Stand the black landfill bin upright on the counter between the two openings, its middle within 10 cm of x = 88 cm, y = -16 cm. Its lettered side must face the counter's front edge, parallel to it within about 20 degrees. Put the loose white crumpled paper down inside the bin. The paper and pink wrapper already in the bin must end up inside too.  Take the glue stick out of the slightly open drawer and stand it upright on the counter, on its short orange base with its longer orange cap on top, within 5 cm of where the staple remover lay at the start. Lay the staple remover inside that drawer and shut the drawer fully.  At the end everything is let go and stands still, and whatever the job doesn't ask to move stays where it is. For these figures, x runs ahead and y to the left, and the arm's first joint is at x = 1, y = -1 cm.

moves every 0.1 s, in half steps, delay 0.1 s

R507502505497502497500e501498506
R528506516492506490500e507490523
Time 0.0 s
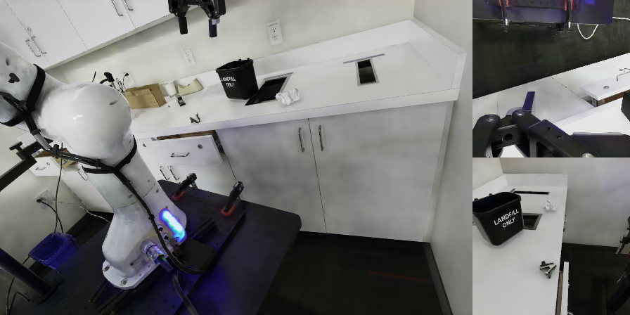C531 R474510408470595506421472554088e407443323

R559512536483514477500e517482550
R595516563475522460500e528472584
R625522596468526447500e542466620
R643528633469526439500e559466651
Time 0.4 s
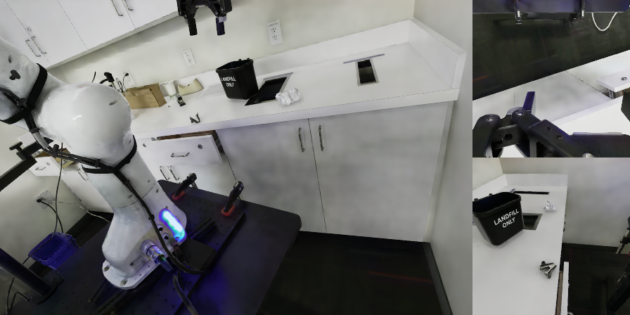C531 R483513414485599500423488562088e409441331

R649538673472524436500e576474674
R643552711482520436500e593486689
R624570747493514440500e609504694
R587554686500508461500e586510643
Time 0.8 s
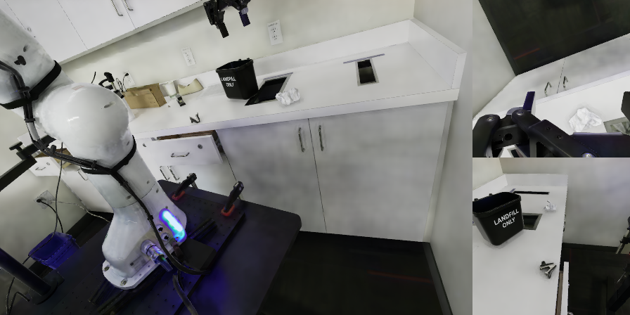C531 R501520442519598490431520569088e418439351

R562564706509504467500e590524636
R545570728522502471500e595538631
R516580767535500474500e605554635
R503566704528498486500e583546601
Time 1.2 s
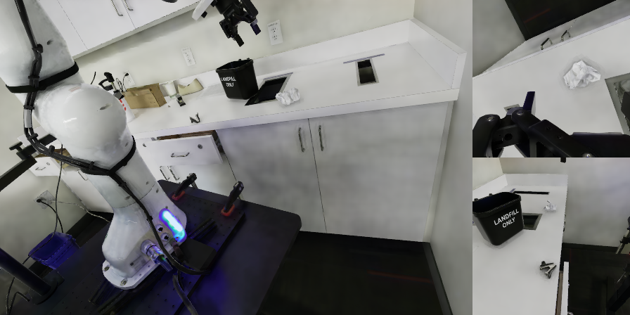C531 R506531474535594498435526571088e430442370

R482570702534498495500e586556596
R472562702539498502500e586562586
R455556708546500506500e587568582
R443550694546500513500e581570575
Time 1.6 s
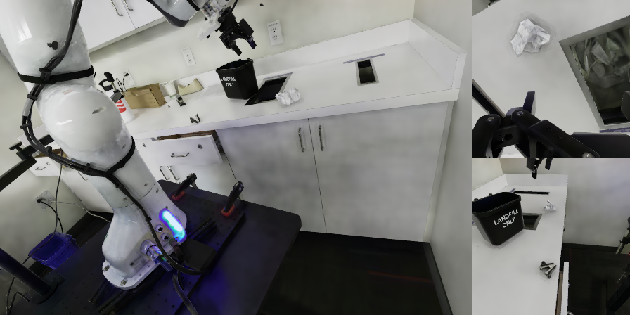C531 R499542503536592516433514573088e441449383

R452538658540502514500e570562559
R472520610529502512500e553548540
R494504567518502506500e536530523
R506494538511502502500
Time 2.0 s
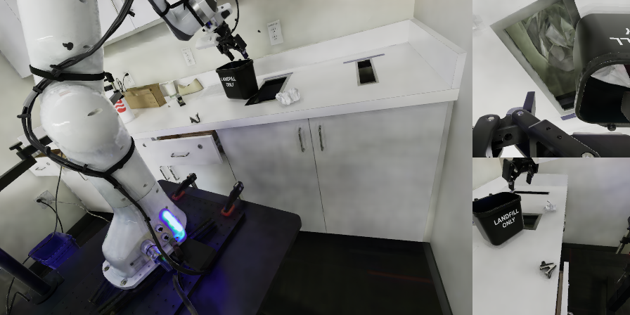C531 R491549521530591529433498574088e448456391

R511488522508502500500
R509488514
R506490511
R506492509
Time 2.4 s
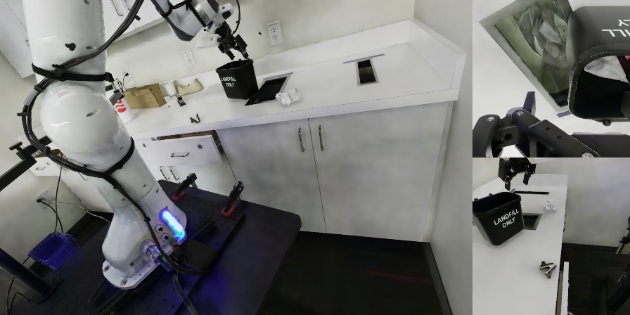C531 R492548523530590531434496575088e450457392

R504496507
R503498505
R501500504
hold
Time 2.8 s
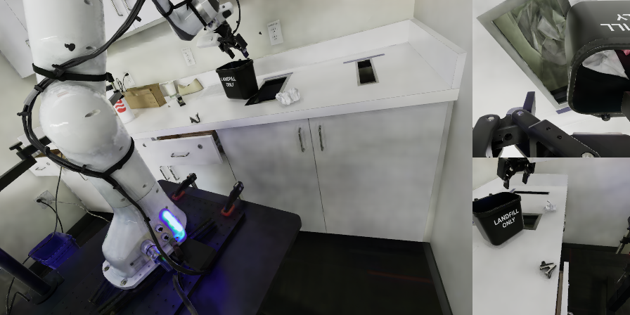C531 R492547524530590532434495575088e450457391

hold
hold
hold
R508522507498502498483
R513544514498504498483
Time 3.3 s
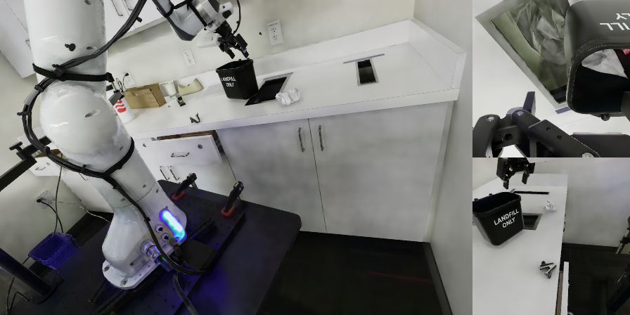C531 R492548524530590533434495575086e451458392

R518560519498506500471
R519568522498506500480
R519558522500504500477
R515546523500502498486
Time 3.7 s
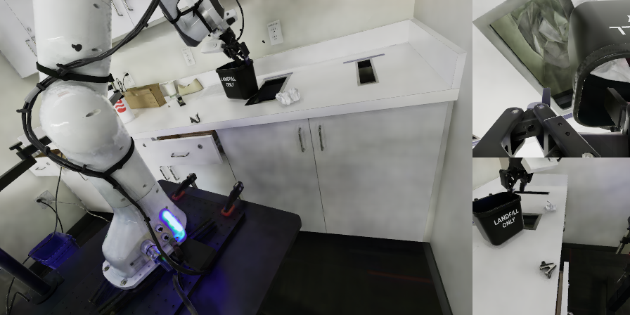C531 R495556526530590531436495576056e454462395

R510526518500502498489
R507510513
R504500509501502496460
R503496505499502496460
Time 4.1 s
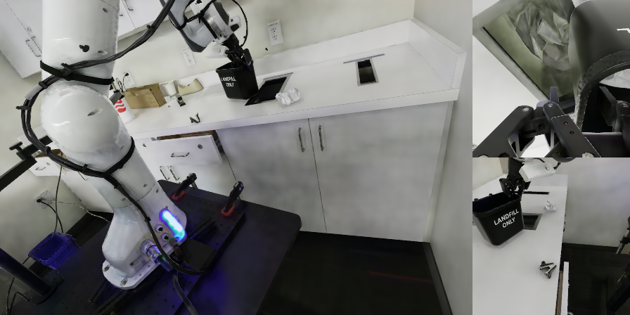C531 R496560527530590531436494577042e455465397

R503498503499500496460
R502500502499500496467
R500500500500500498476
R500500500500500498486
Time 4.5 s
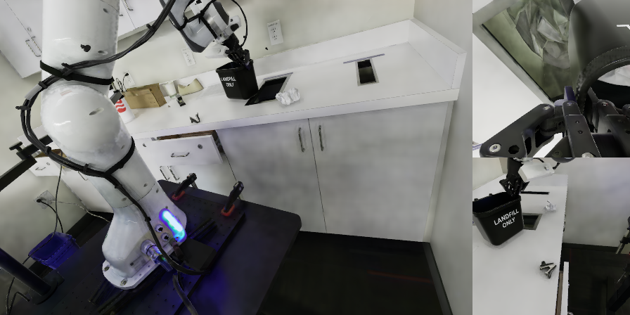C531 R496560528531590531436495577008e455465398

R500498498500500500492
R500498498500500500492
R499498496500500500492
R499498496
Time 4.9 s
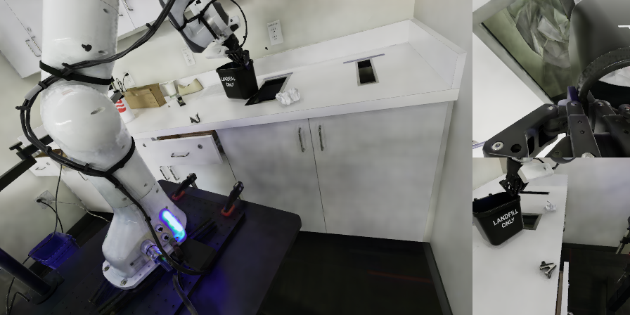C531 R496560528531590531436496577008e454465398

R499498496
R499498496
R499498496
R499482496
R499466496
R499450496
R497440495
R496452493
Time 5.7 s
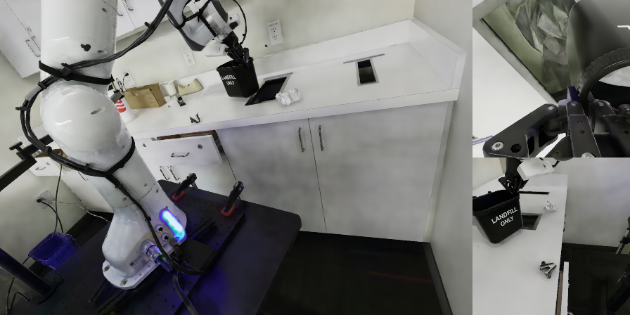C531 R497556529532589533436495577008e454464398

R494468491
R494484491495498503492
R492494491495498503492
R495496495
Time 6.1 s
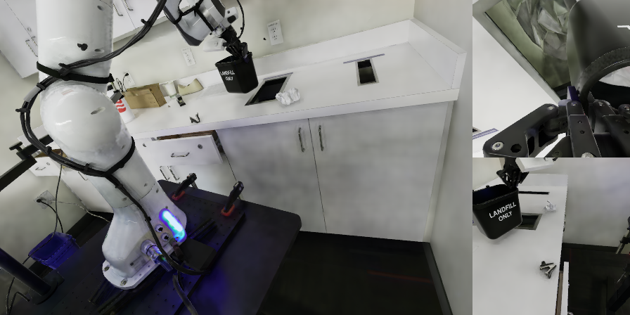C531 R496552528532589532436496577008e452462397

R499496496
R502496500
R502496500
R502498502
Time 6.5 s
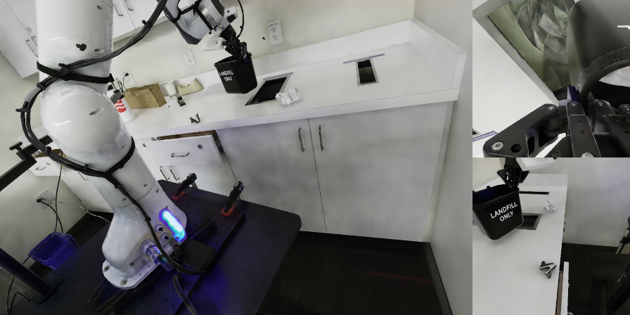C531 R496552528531590531436496577008e453462396

hold
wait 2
R527500492500496500492
R555500480500490500492
R580500471500486500492
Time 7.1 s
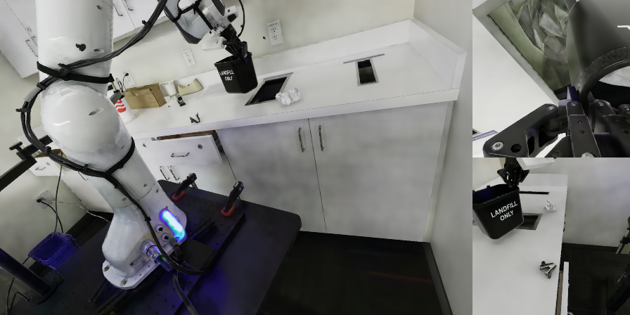C531 R498552527531590531435497576008e454462395

R571502477502488502492
R569504479504488501492
R566506482504484501492
R570510483505482503492
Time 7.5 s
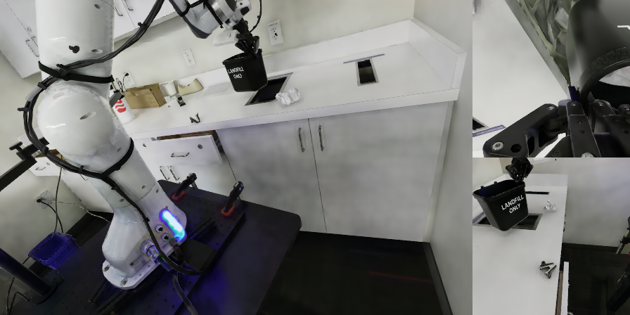C531 R511550521530590531431498572008e458462392

R557512490507486503492
R563512489507486503492
R567510490507484503492
R575508488507482503492
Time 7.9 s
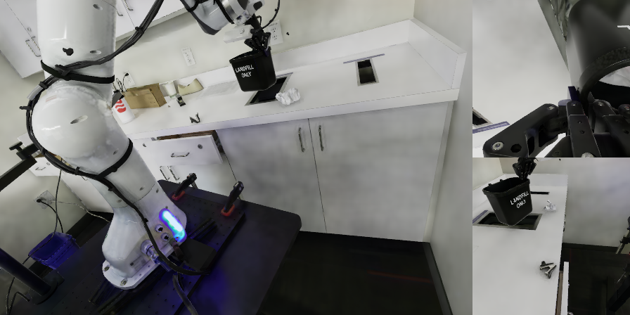C531 R521551516527591532426498567008e462463388

R565508496509486502492
R569508496509486502492
R572510495509484502492
R580508493508482500492
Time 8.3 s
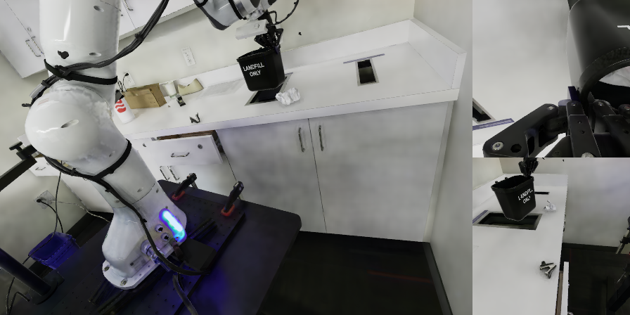C531 R532551511524591534421498562008e467465385

R567508498506486501492
R573508497506486501492
R574508494507486503492
R583508488505484503492
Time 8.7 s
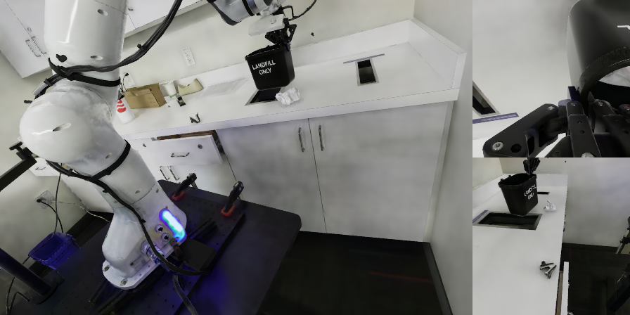C531 R543550508522590537417498556008e472468382

R568510492505488503492
R574510490505488503492
R576512490503486503492
R583512486503484503492
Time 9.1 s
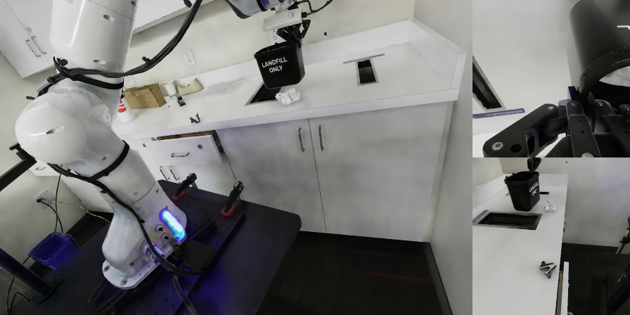C531 R554550503519590538413497550008e477473380

R570512493505488503492
R576512492505488503492
R578514490505486503492
R587514486503484503492
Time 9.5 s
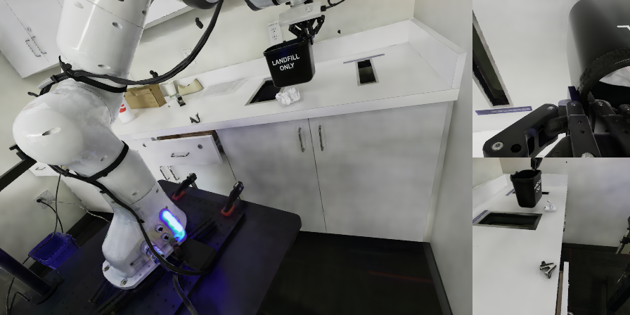C531 R564550499516590540410497543008e482478379

R574514490505488503492
R574532492504490501492
R572550495504490501492
R553548501504492501492
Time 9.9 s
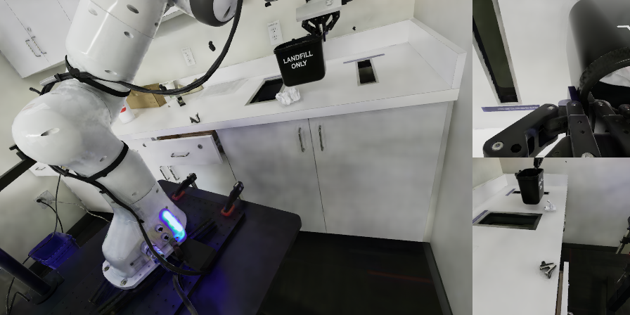C531 R575551495513590541407497537008e485485380

R536552507504496501492
R517552515
R508540517
R506526519
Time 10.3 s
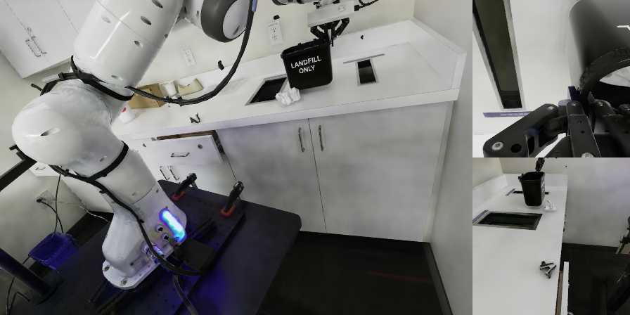C531 R578558494511590542406495535008e488491380

R508516519
R510510516
R509512514502502498532
R509514512502502498532
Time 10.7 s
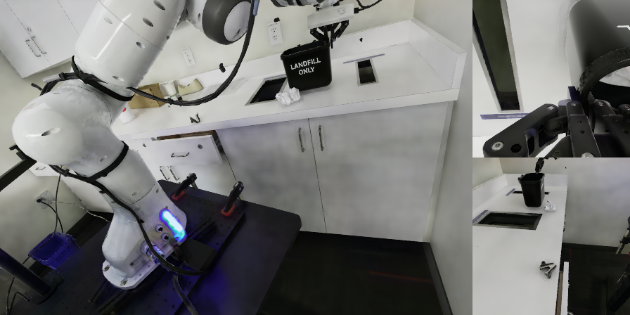C531 R578558494511590542406495535008e488492381

R508514510502502498532
R508514509500500498522
R507512505500500498514
R508508500500500498505
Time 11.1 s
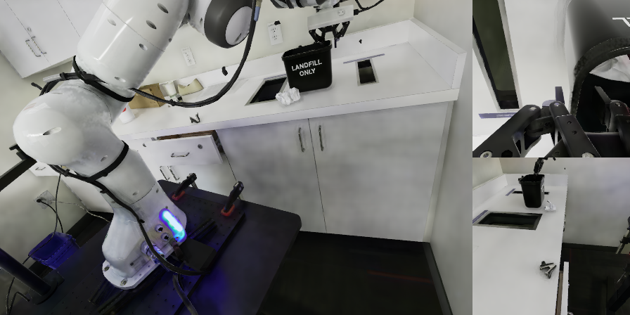C531 R579559496511590543406494535040e488493382

R507504496
R505500495
R503500495
R501500496
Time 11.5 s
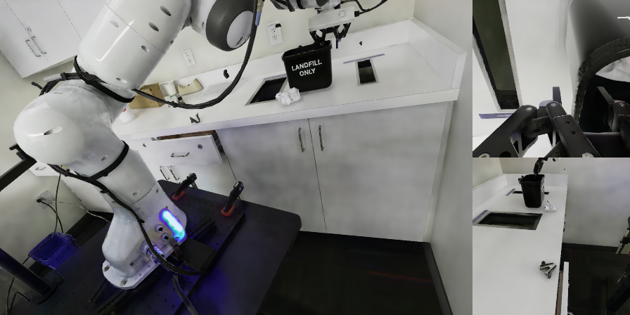C531 R579560496511589543406494535040e488494382

hold
hold
hold
R493472485498500500521
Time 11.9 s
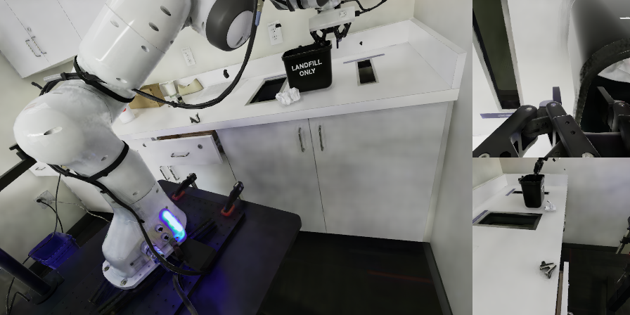C531 R580560496511590543406495535040e488494382

R490444471498500500521
R480424443498500500532
R466418417498500502523
R450432400497500505521
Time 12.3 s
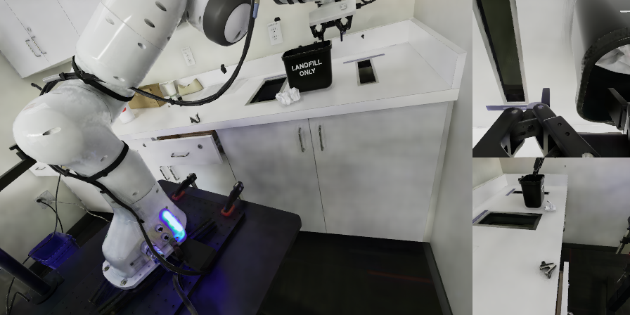C531 R581552493514589543406498535068e487489378

R441450396497500507513
R437470405497500507505
R440486431499500506500
R443490445499500506506
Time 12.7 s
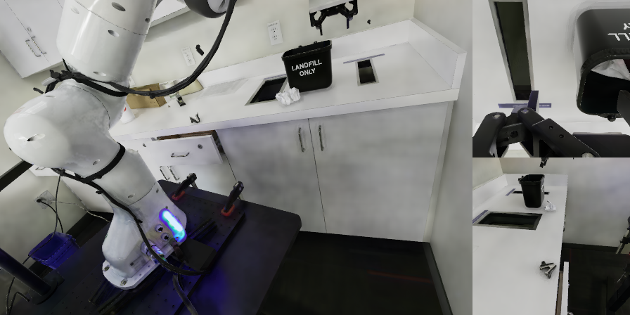C531 R579544480514589542407498536081e485478368

R445490454499500506506
R450488459501500506506
R455484463501500506500
R458484466501498506500
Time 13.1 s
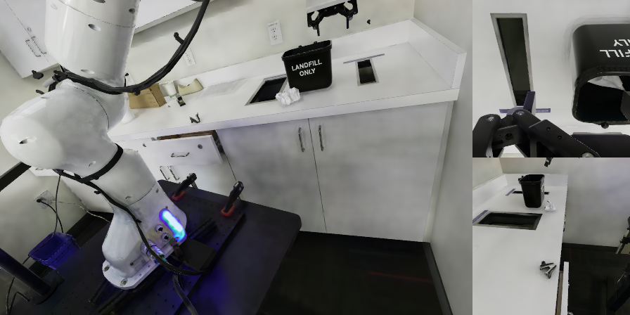C531 R575544475514590542407498536087e483473362

R461486470
R462486473
R464486475
R464486477
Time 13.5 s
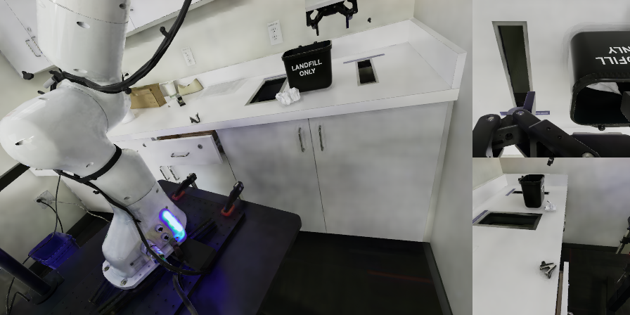C531 R574543471513590542407497536087e482470359

R467486480
R468488486
R471490490
R472490494
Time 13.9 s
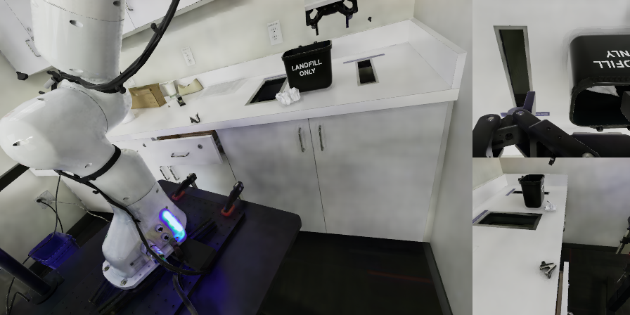C531 R573542470513590541407497536087e481469358

R472490496
R478492494
R487494495
R493496495
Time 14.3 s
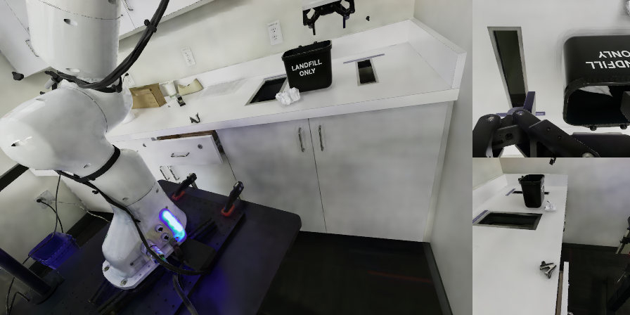C531 R570541469511590542406495535087e480467357

hold
hold
hold
R503500503
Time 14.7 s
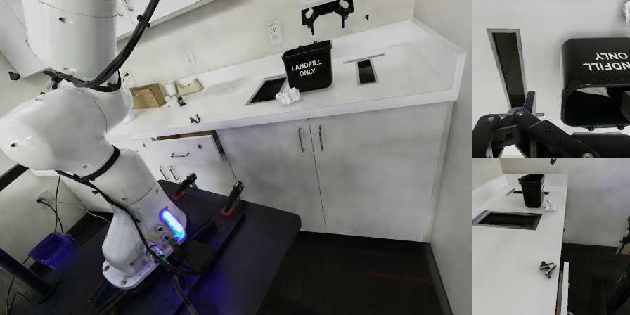C531 R569541469511590542406495535087e479466356

R503500503
R503500503
R503500503
R503500503
R503500503
R503500503
R501502504500502502500e501502504
R493506508501506504500e499500506
R482510512499512506500e496496509
R469518517498520511500e491492514
R454526522497528515500e486486519
R441532523494536518500e479480525
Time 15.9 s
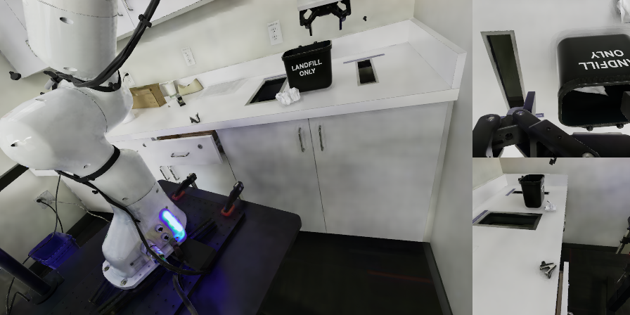C531 R566542471510590543409491540087e479466357

R435536520492544518500e471474529
R429536513490550519500e464466530
R426536508490554519500e457462530
R422536500488558521500e451458531
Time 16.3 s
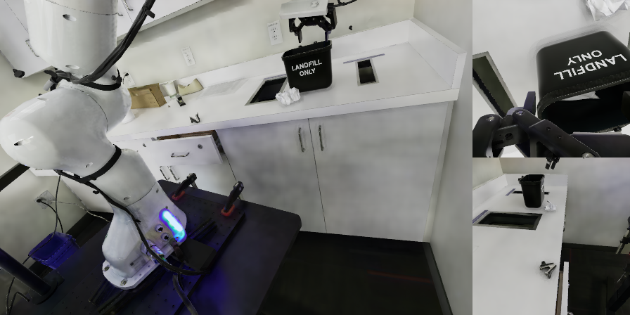C531 R556548476507592539421481558087e477464361

R421536494488560521500e449456529
R422536490488564519500e445456530
R424534488487564517500e445456528
R425532483487566517500e444458526
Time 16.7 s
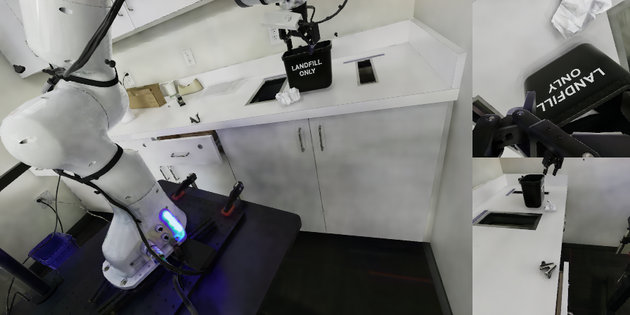C531 R544554478506594534443475578087e472461364

R428530481489564515500e443460522
R432528478490562512500e445460520
R437524475490558512500e446464518
R443522473492554510500e448466515
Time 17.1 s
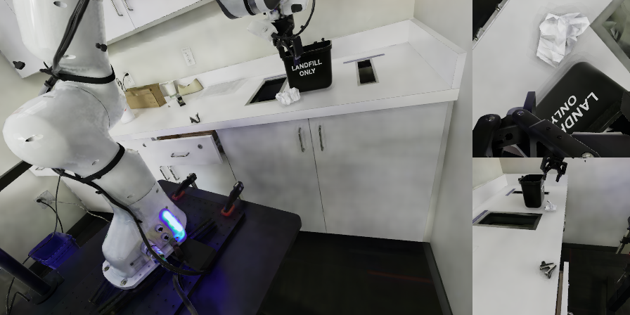C531 R534559478506596529470474592087e467457367

R451518474493550508500e452470512
R460514476493542506500e457472511
R466510477495534503500e463478508
R475506481495526503500e469482507
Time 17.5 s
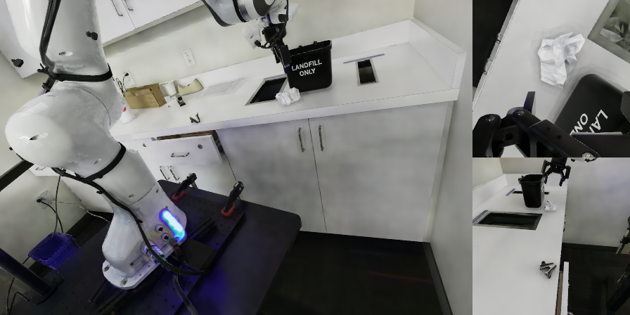C531 R528561476507596526491475596087e463454369

R484502483496518501500e477486505
R489500486496512499500
R492500490496508499500
R492502491496506499500
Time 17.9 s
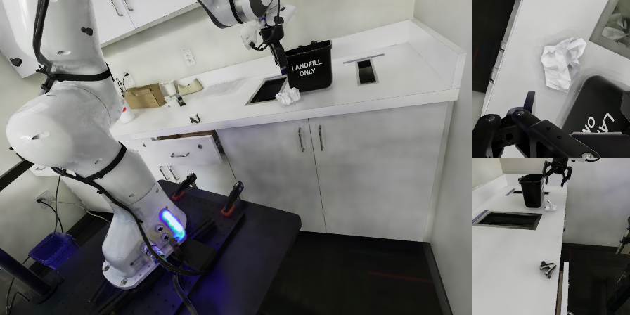C531 R527561476507597525496475597087e461453369

R492502491
R492502491
R494500493
R497498497
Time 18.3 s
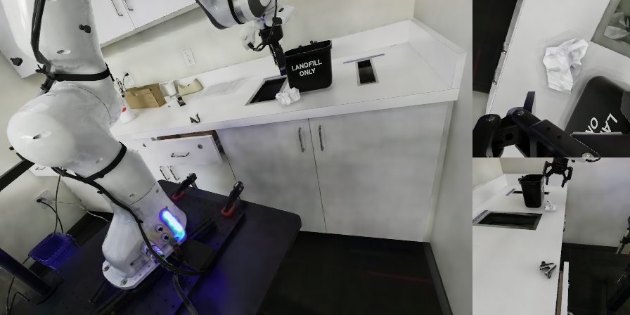C531 R526562475508597523498477597087e460453369

hold
hold
hold
hold
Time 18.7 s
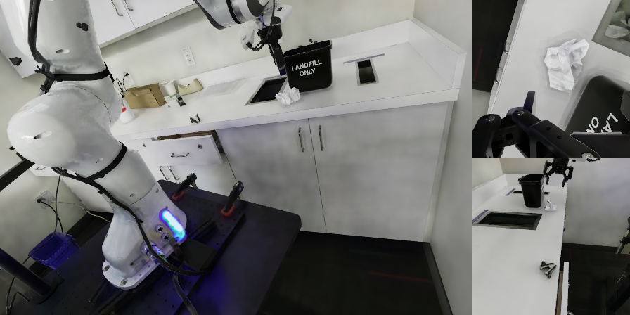C531 R526561474509597523499477597087e460453370

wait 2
R502530508
R505560515500496500500
R507586523
R511602530
R514608536504496499500
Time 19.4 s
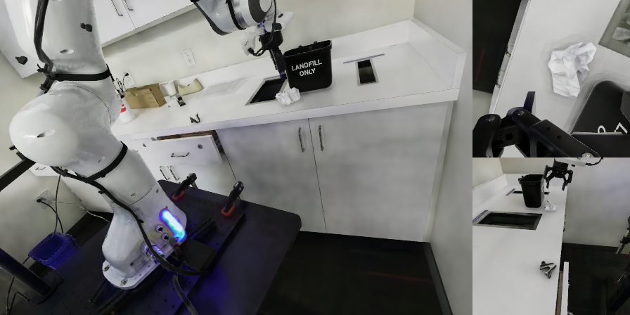C531 R525570475508597521498479598087e463455372

R517606541504496499500
R521600542504496499500
R522594544504496499500
R521578542
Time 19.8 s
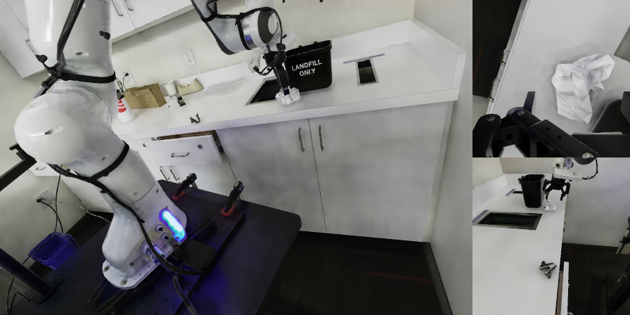C531 R526584477508597521496479598087e469462376

R521566539
R519542533503498497460
R518524527503498497460
R515512521503498497460
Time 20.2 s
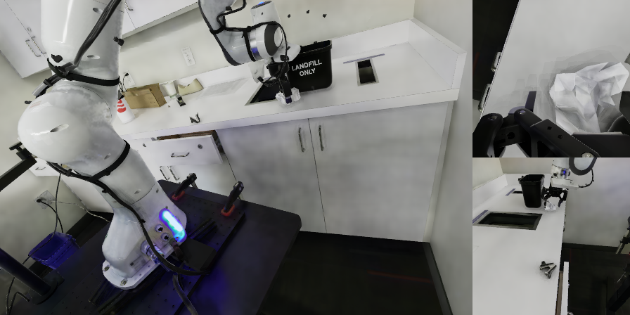C531 R527591480507597522495479598075e473467379

R514508517503500497460
R514508516503500497460
R512510516503500497460
R509510514503500497460
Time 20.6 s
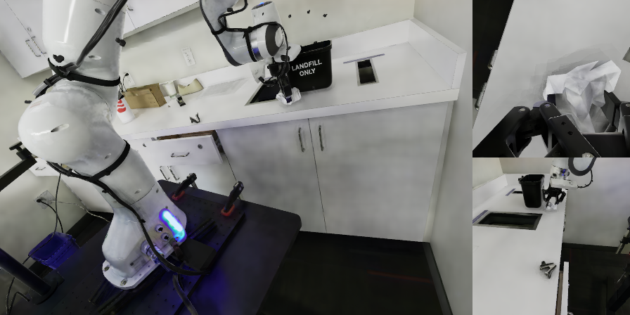C531 R528591481508597522495478597050e473468380

R506510511502500500460
R501510506502500500460
R500510502
R498508500
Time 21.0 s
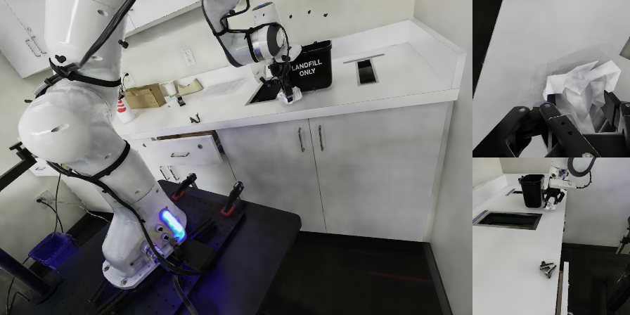C531 R529591482509597523495477597050e474469380

R498508498
R498506498
R497460497502484500490
R495412495503468497490
